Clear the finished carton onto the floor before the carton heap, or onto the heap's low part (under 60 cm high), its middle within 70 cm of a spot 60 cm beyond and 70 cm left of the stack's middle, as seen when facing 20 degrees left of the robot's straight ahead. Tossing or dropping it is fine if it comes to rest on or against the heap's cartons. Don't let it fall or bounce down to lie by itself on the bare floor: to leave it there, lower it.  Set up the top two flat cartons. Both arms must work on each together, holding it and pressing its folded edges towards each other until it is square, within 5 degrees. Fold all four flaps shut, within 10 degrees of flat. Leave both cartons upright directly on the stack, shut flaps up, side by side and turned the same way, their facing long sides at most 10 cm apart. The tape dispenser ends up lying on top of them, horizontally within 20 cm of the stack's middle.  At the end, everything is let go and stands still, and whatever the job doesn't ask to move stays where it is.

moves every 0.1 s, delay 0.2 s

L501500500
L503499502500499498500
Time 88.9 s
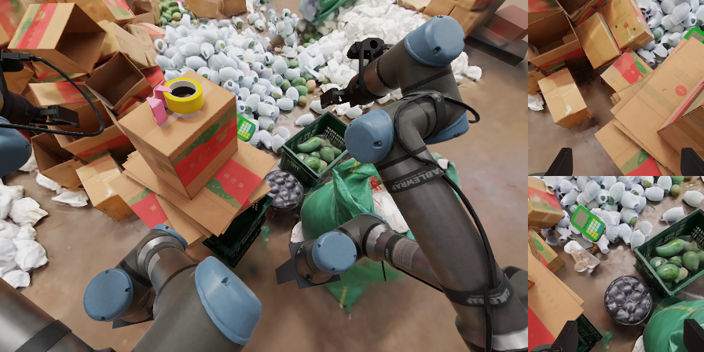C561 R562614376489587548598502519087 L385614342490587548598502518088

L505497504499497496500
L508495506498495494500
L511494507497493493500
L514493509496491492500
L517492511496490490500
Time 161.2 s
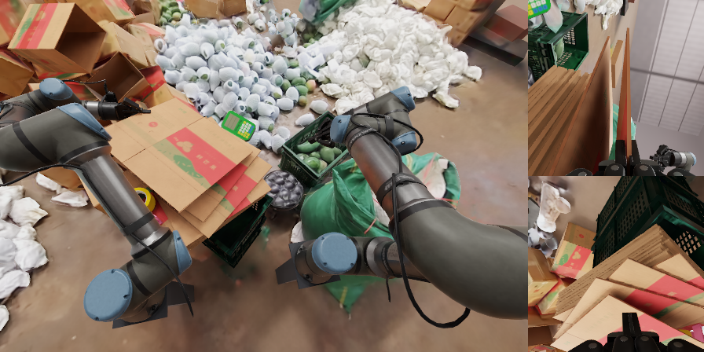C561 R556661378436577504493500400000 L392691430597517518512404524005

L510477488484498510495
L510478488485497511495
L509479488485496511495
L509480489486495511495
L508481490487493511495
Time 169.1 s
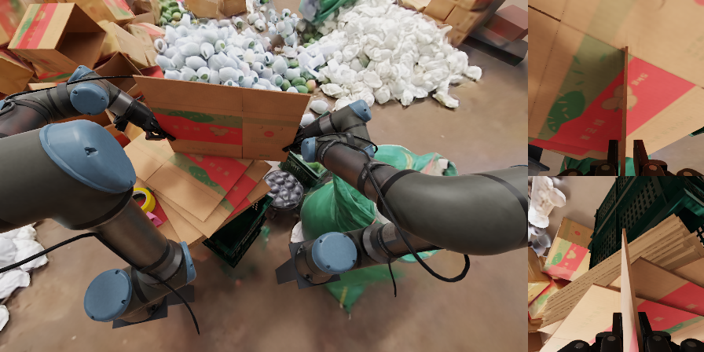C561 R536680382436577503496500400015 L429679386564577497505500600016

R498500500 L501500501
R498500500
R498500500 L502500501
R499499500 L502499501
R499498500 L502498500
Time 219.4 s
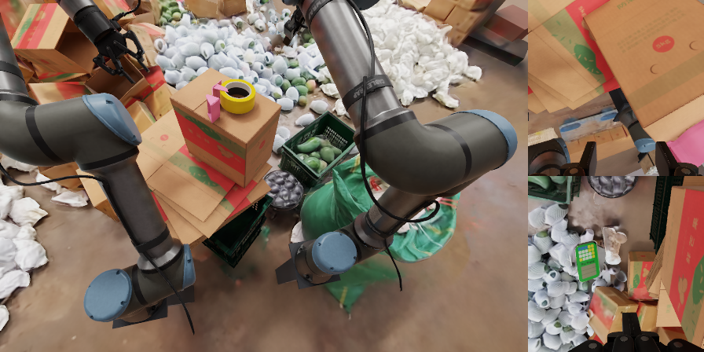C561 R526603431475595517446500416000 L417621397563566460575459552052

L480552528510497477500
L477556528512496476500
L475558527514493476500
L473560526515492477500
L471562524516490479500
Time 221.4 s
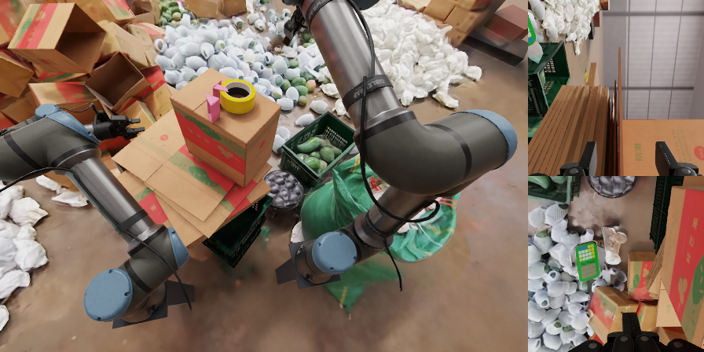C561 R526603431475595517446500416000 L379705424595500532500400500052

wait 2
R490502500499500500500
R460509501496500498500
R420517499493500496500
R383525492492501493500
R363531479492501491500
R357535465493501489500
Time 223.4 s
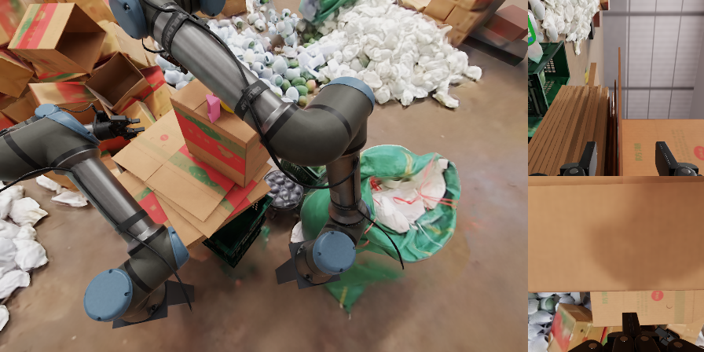C561 R445623411495600504444500417000 L379705423595500532500400500052

R500505500500499500519 L508500499500500500495
R500505500500500500531 L508500500500500500493
R500505500500499500519 L508500499
R500506500500499500532 L508500499
R499506500500499501519 L508500499
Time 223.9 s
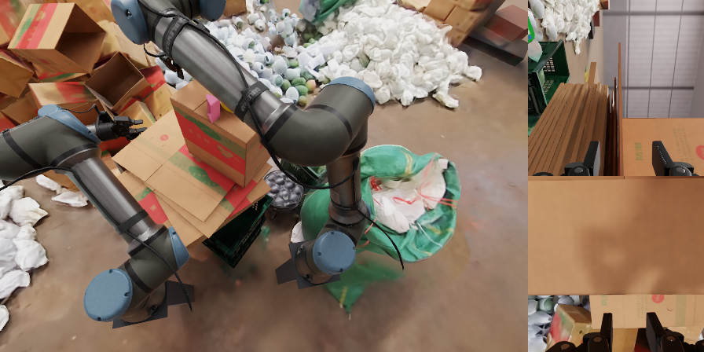C561 R445626412495600504444500417038 L383705423595500531500400500046

R499505500500500501531 L508500500
R500505500500500501519 L508500499
R501506500500500500515 L510500501
R501507500 L511500503
R501507500 L511500505
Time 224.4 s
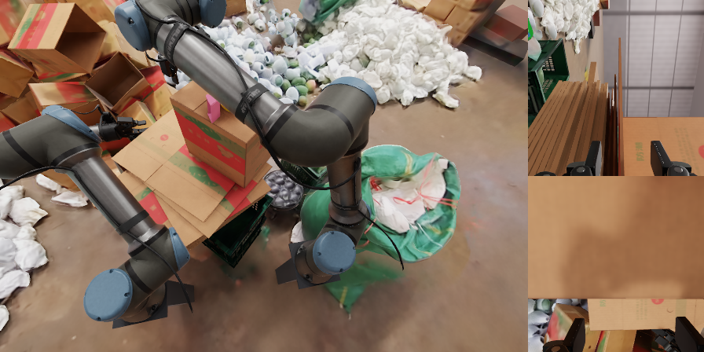C561 R444629412494600504445500416077 L386705422595500531500400500045

R501506499 L509500504
R502505499 L509500503
R501504500 L508500503
R501504500 L508500503
R501504500 L507500503
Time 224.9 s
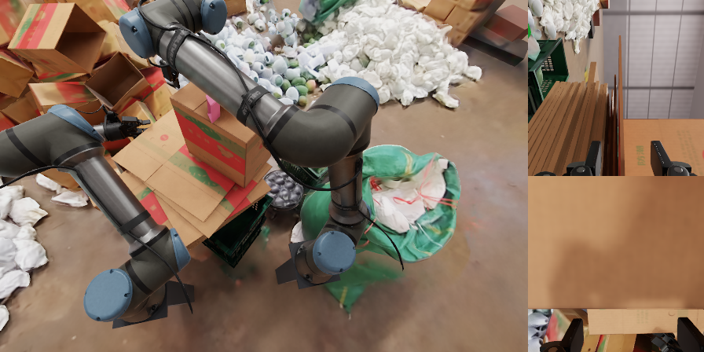C561 R444633411494600504445500416079 L390705423595500531500400500045

R501504500 L506500502
R501502500 L505500502
R501502500 L505500502
R501502500 L505500502
R501501500 L504500502
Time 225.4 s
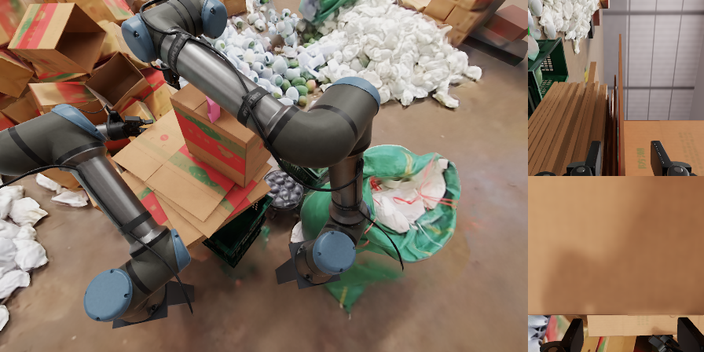C561 R445635411494600504445500416079 L393705424595500531500400501045

R501501500 L504500502
L503500502
R501501500 L503500501
L503500501
R501501500 L504500501
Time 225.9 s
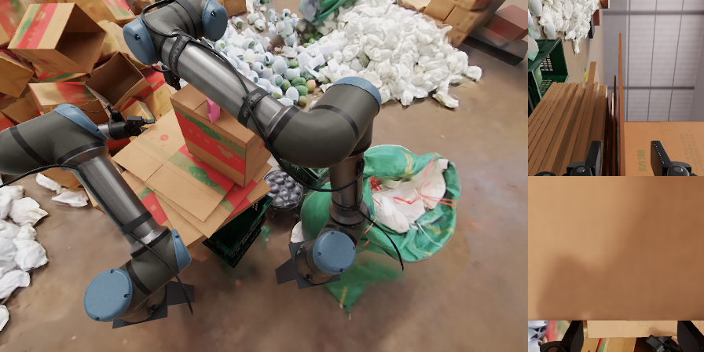C561 R445636411494600504445500416079 L395705425595500531500400501045

L503500502
R501501500 L503500502
R501501500 L503500502
L503500502
R501500500 L503500501
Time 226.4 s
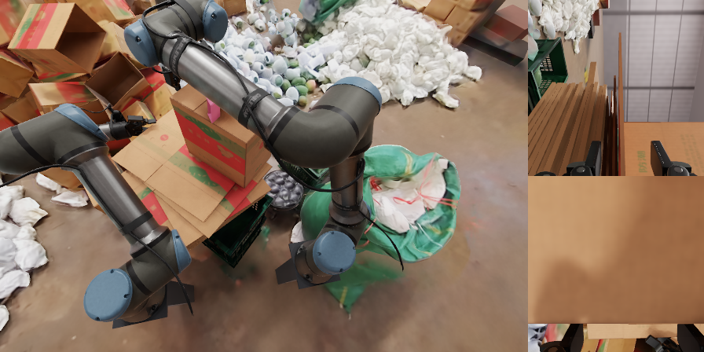C561 R445637411494600504445500416079 L396705425595500531500400500045

R501500500 L503500501
L503500501
L502500501
hold
L500500501500500500460
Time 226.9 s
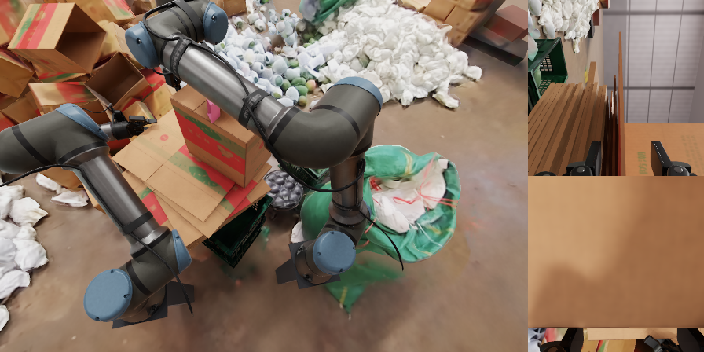C561 R445638411494600504445500416079 L397705425595500531500400501045

L500500501500500500460
L500500501500500500460
L501501500500500500474
L500501500500500500488
L500501500500500500495
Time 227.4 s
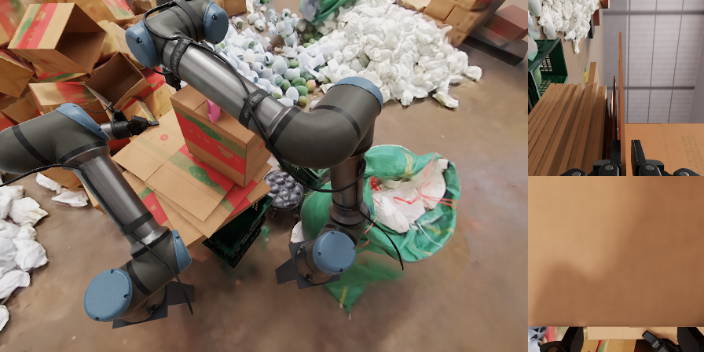C561 R445638411494600504445500416079 L397705426595500531500400500008

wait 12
R502498499
R504496498501500501500
R505495497
R505495496501500502500
R506492495501500503500
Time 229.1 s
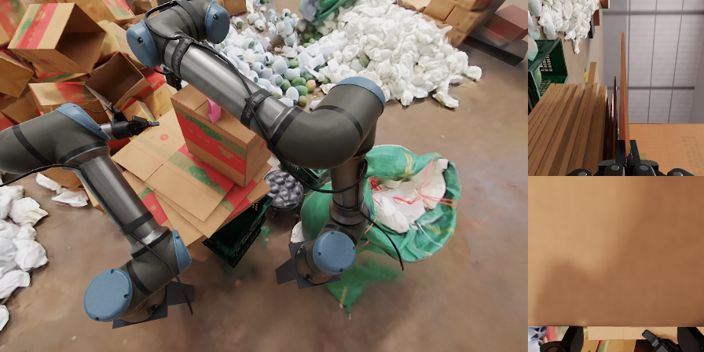C561 R446637411494600504445500416079 L397705426595500531500400500005

R508490494502500504500
R509489494503500504500
R509489494503500504500
R510488494502500503500
R509488493502500503500
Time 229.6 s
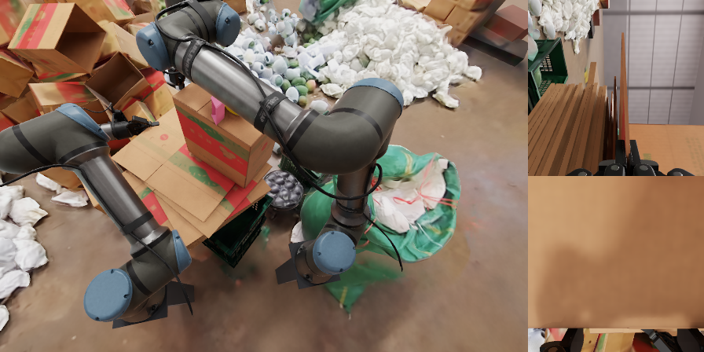C561 R449633408489599508445500416079 L397705426595500531500400500005

R508489494502500503500
R508491494502500504500
R508492494502500503500
R508492494502500503500 L500500500499500499496
R507493495502500502500
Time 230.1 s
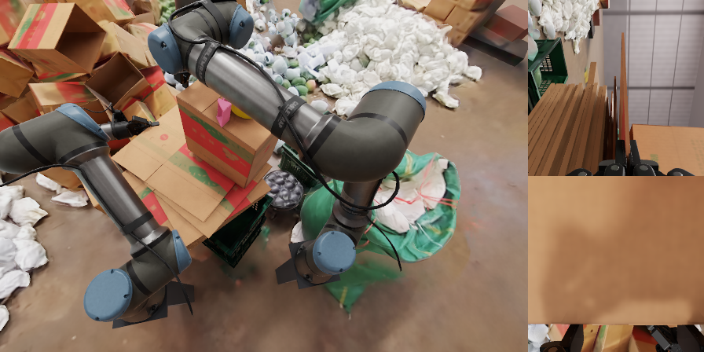C561 R453628406484598511445500416079 L397705426595500531500400500005

R505494495501500503500 L500500500498500499496
R505495496
R504496497501500502500
R504496497
R504496497501499501500 L500499500499500500496
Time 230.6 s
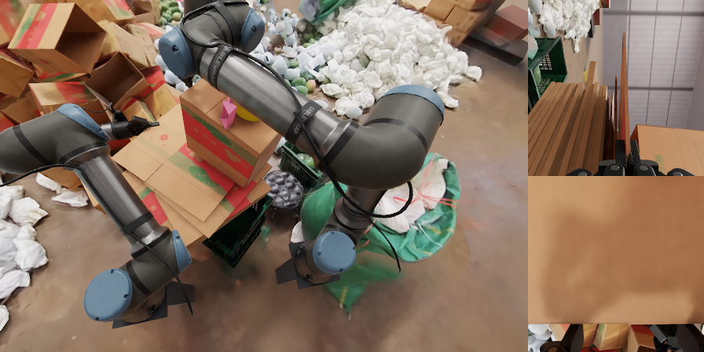C561 R456625404479597513445500417079 L397706426595500531499400502005

R503496497501499501500
R503497497
R503497497501500501500 L500499500499500500496
R503498497
R502498498500500501500
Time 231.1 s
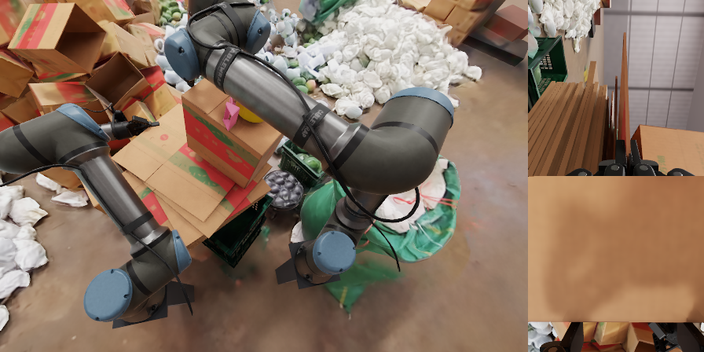C561 R458623403478596515446500416079 L397705426595500531499400503005

R502498498
R501498498500500501500
R502498498 L500500500499500499496
R501499499501500501500
R501499499
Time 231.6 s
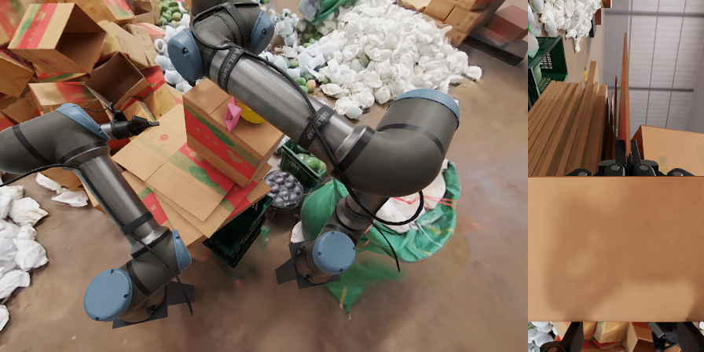C561 R459622402477596515446500416079 L397705426595500531499400504005

R502499498 L500502500
R502499498 L500502500
R502499498500500501500
R501499499
R501499498
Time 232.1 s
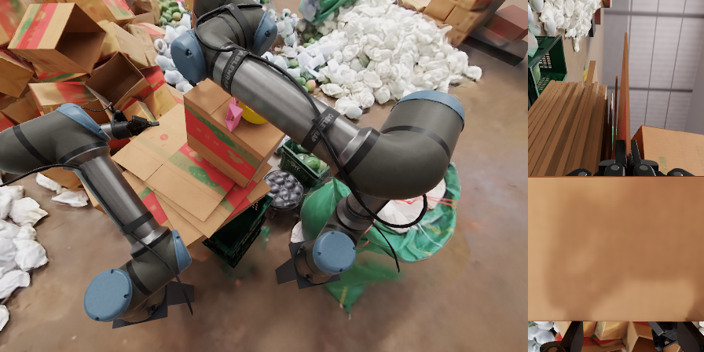C561 R460621401476596516446500416079 L397705426595500531498400504005

R501499498
R502498498501500501500
hold
hold
hold
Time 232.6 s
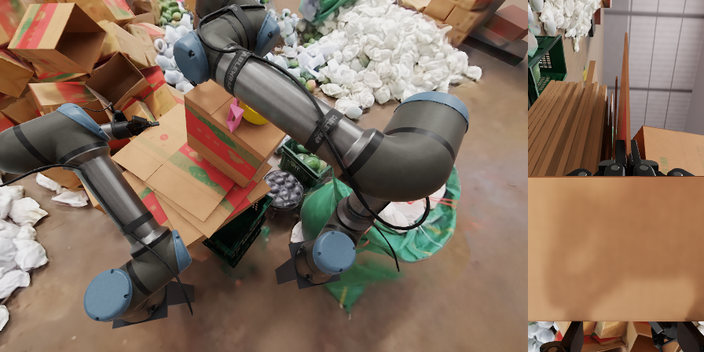C561 R461620401474595517445500416079 L397705426595500531498400504005

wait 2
L486499498499498500495
L449498492499493500495
L400495481499487500496
L358493465500481500495
L401496472500486500495
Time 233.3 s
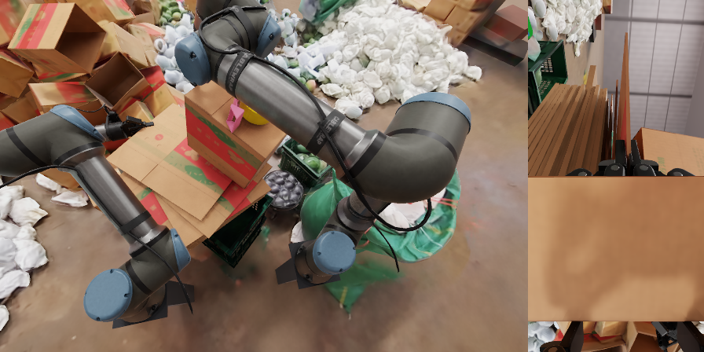C561 R461620401474595517445500416079 L391705425594500534498400505005

L394495459500485500495
L383494442500483500495
L396493448500485500495
L416496447500487500495
L427496448500488500495
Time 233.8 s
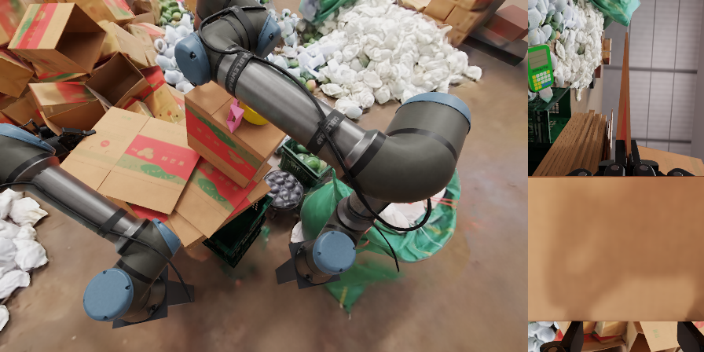C561 R461620401474595517445500416079 L330702404580500560497400504005

L425496446500488500495
L469498475500495500495
L493499494
hold
hold
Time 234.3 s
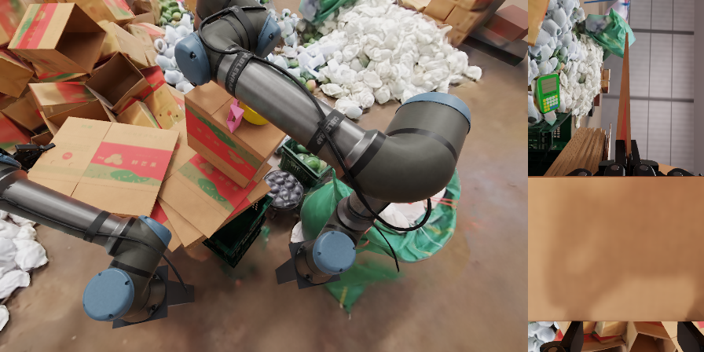C561 R461620401474595517445500416079 L304701386571500571496400504005

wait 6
L500501500495500503495
L500502500489500506495
L501495500486499505495
L501488500487499502495
L501484500489499501495
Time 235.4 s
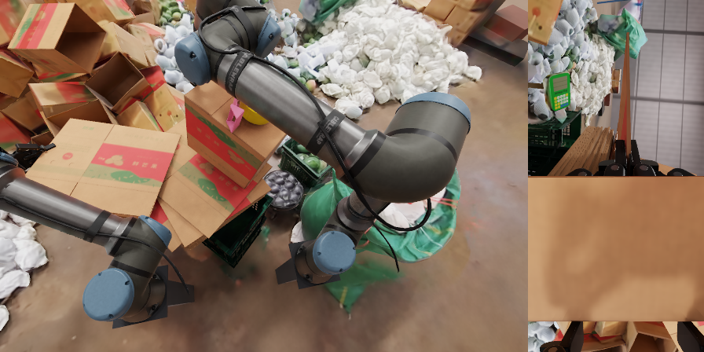C561 R461620401474595517445500416079 L305701386570509570500401512005

L500488500491500501495
R497503502499500499500 L501488500491500501495
R494506504498500498500 L501488500490499501495
R491508506498500497500 L502484500488499501495
R494506504 L501489500491499501495
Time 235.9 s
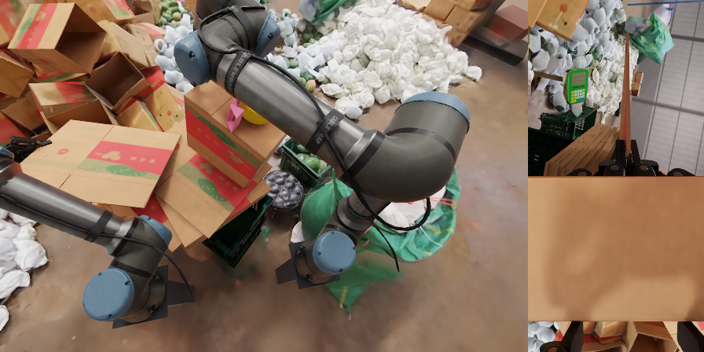C561 R460621401475595517445500416079 L305695386569522569502404529005

R494506504499500497500 L501489500490499500495
R493507504498500497500 L502488500489498500495
R491509506497500496500 L502484501487498501495
R494506504 L501489501492499501495
R495507504499500498500 L501490500491499501495
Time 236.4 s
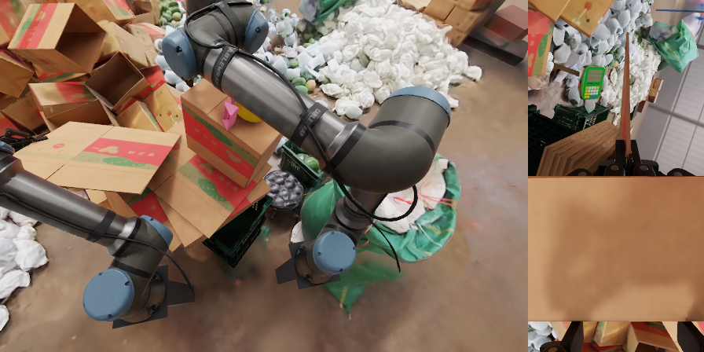C561 R457624403479597514446500416079 L306689386568534565502411545005

R494507505499500498500 L502489500489498500495
R492510506498500497500 L503485500486497500495
R491511506497500496500 L503485500486497500495
R491511506497500496500 L503485500486497500495
R492510505498500497500 L502487500487498501495
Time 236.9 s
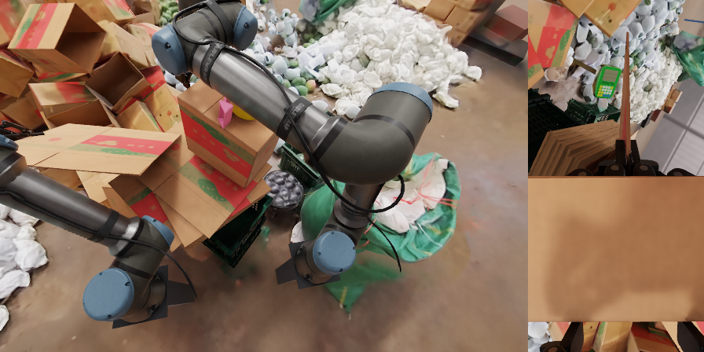C561 R454627405483598511446500416079 L307683386566546560501420561005

R492510505498500497500 L502487500487497501495
R492511506498500496500 L502487500486497500495
R492511506498501496500 L502488500487497500495
R493510506498501497500 L502489500487497499495
R493511505498500497500 L503489500486496500495
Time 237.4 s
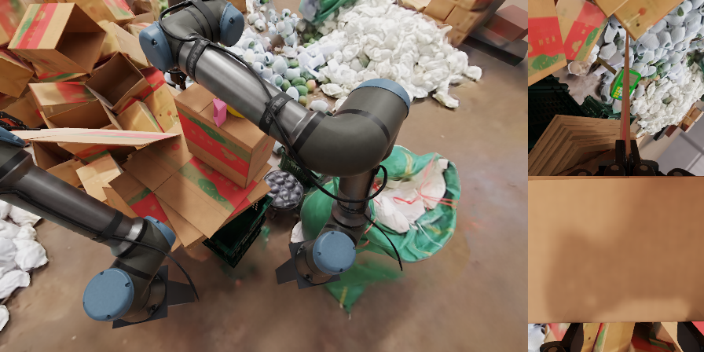C561 R450632408488599508446500416079 L308677386563558551497436577005

R493511505498500497500 L502490500487496499495
R493511505498500497500 L502491500487496500495
R493512505498500496500 L502492500487496499495
R492512505497500496500 L502492500486496499495
R493504505499500499500 L502491500485496498495
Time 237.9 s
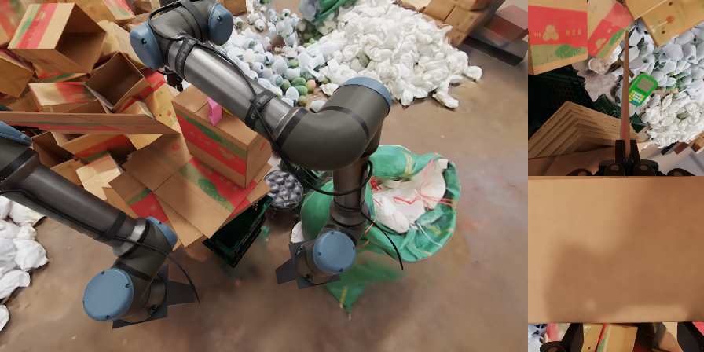C561 R446637410493600505445500416079 L309673386561568541492453588005

R494497504 L502493500482495497495
R496490504 L502495500482494497495
R496485504 L501497499484494497495
R496486504 L501499499487496498495
R498486502 L501500500488496497495
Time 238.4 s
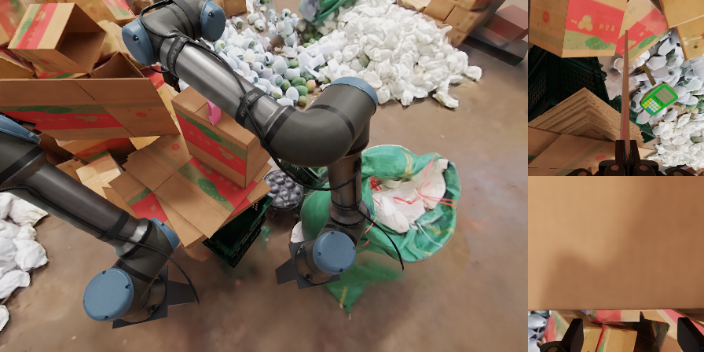C561 R443637412495600503445500416079 L310668385561575528484478596005

R500486501 L501500500488496497496
R501484500 L500501500488496497495
R501487500 L500501500491497498495
R502490500 L497502494495499499496
R502491500 L495502489
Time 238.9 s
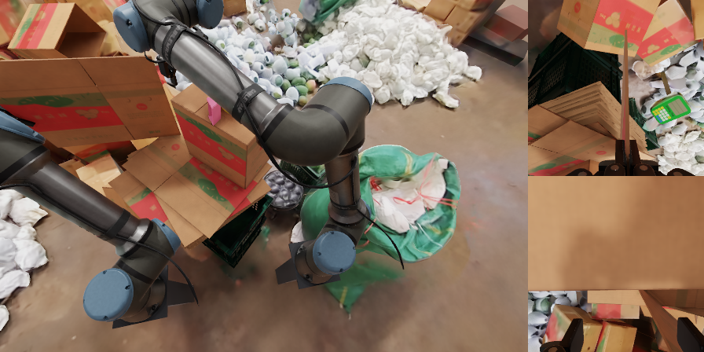C561 R443630412495600503445500416079 L311667385562577517477497597005

R502490500 L492502485500501500496
R502490500 L492502485
R502491500 L492500485500502500495
R502491500 L493500485
R502491500 L493500485
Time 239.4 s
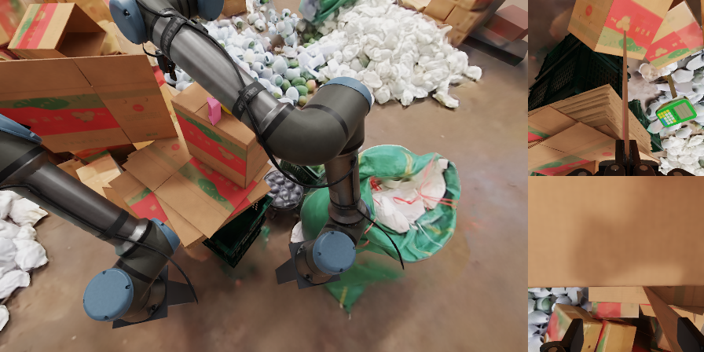C561 R443626412495600503445500416079 L309668381563577515477500597005

R502493500 L494502488
R501496500 L494500488501501500495
L494500488
L493500485500502500495
L493500485
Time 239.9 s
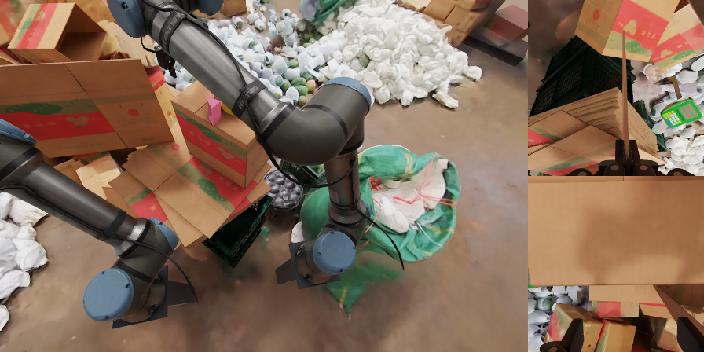C561 R444623411495600503445500416079 L306668375563576514478500598005

L492500485
L492502485500501500495
L493500485
L495500488
L495500489500501500495
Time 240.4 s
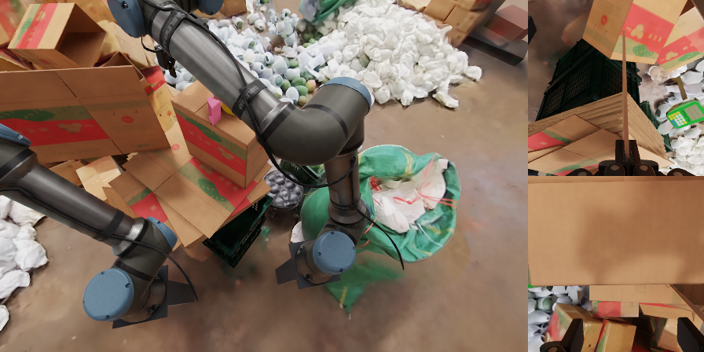C561 R444623412495600503445500416079 L303668367563577512480500598005

L495500490
L495500490
L495501491500501500495
L496501492
L496500492
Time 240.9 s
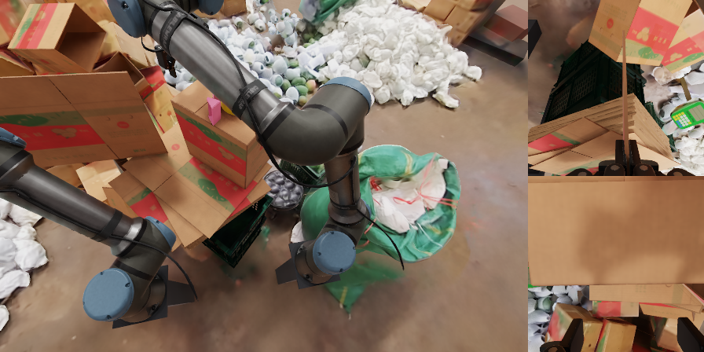C561 R444623412495600503445500416079 L301668362563577511482501598005

L496501493
L497501494
L498500495
L498500495501501500495
L497500495
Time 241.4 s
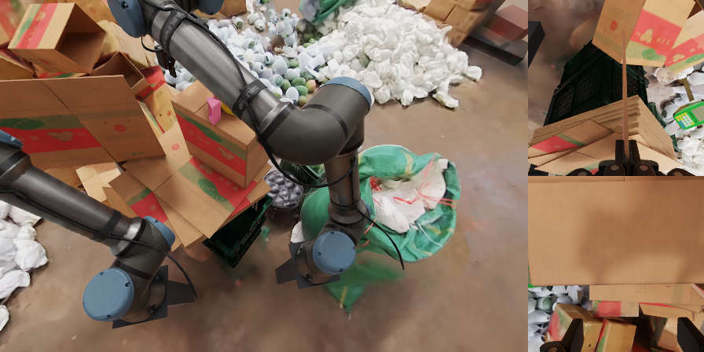C561 R444623412495600503445500416079 L299668359563577511482501598005

L497500495
L498500496
L498501497
L498501497
L498500497
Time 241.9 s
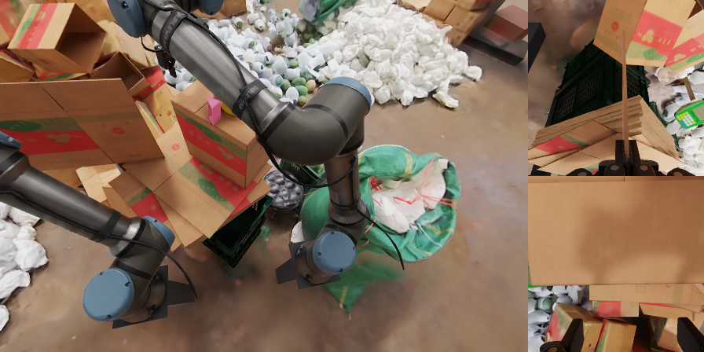C561 R444623412495600503445500416079 L298668357564576511483500599005

L498500497
L498500497
L498500497
L498500497
L499500497500501500495
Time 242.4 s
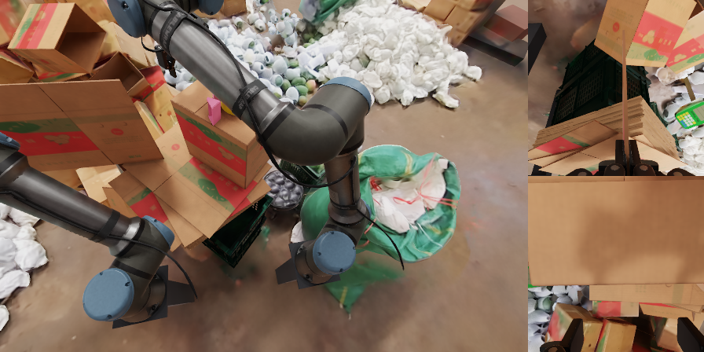C561 R444623412495600503445500416079 L298668356564576511483500599005

L499500497
L498500497
L498501497
L498501498
L499501499
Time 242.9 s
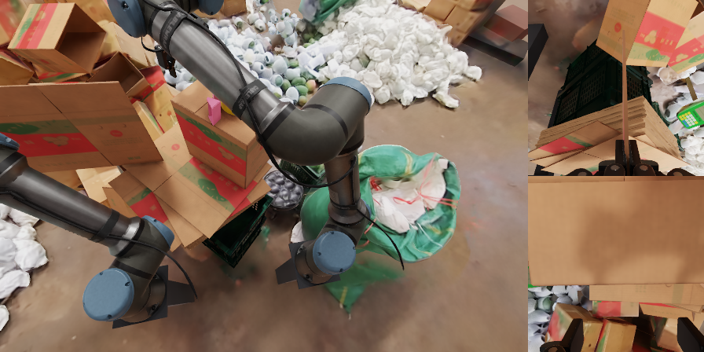C561 R444623412495600503445500416079 L298667355564576510484500599005

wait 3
R503498500
R509494497501500501500
R519488493501500503500
R529483487502500504500
R540479483502500505500
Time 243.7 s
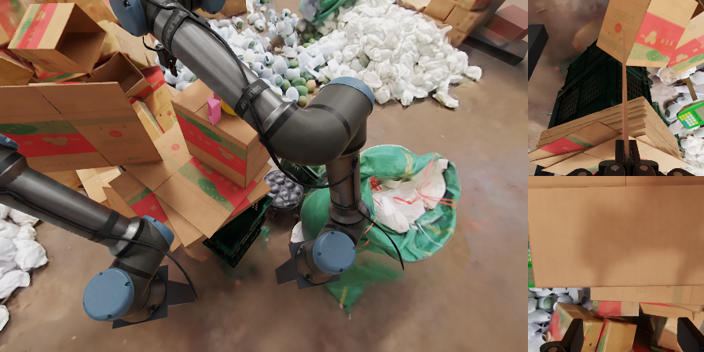C561 R446621411494600504445500416079 L297667355564576511484500599005

R548478477502499505500
R556479473502499506500
R562482467503499507500
R568487462504500508500
R571494457504500508500
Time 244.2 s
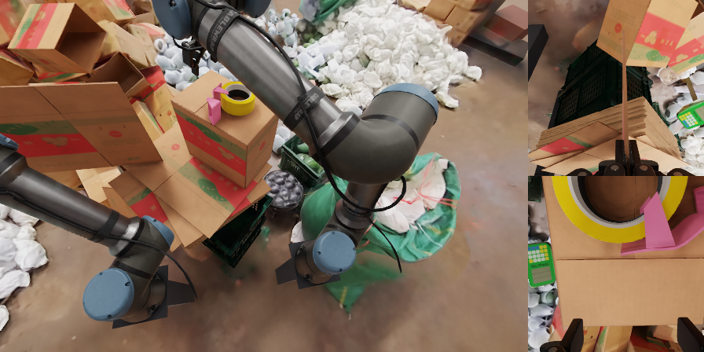C561 R467612401485599507446498416079 L297668355564576511484500599005

R572502454504499508500
R571510451504499508500
R569518450505499508500
R565526451505499507500
R560533453505499507500
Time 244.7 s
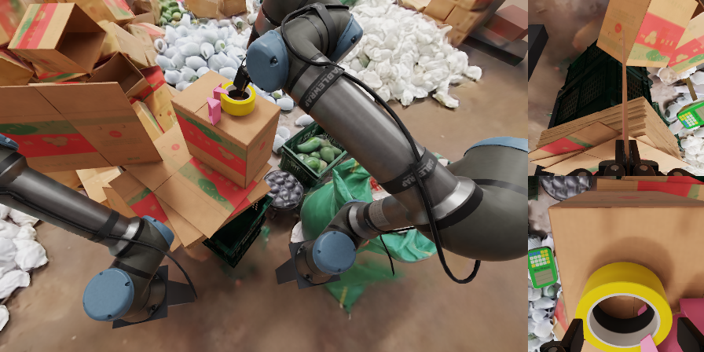C561 R499612381472595513447496415079 L297668355564576511484500599005

R553538456505499506500
R546539459505499506500
R539540465504499505500
R532538471503499505500
R524533477503500504500
